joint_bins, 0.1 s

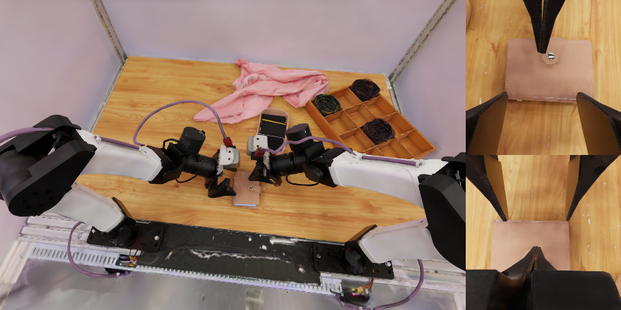R joints 39 83 34 3 -44 -36, 185 -24 76, -4 86 -51, 100 5 1, 0. L joints -40 85 24 23 39 25, 181 26 53, 6 -88 -47, -100 -8 2, 74. Camera -116 -3 714, 50 5 -86, 11 -99 0

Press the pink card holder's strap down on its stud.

131 127 130 124 134 135 39 132 121 136 102 127 138 236
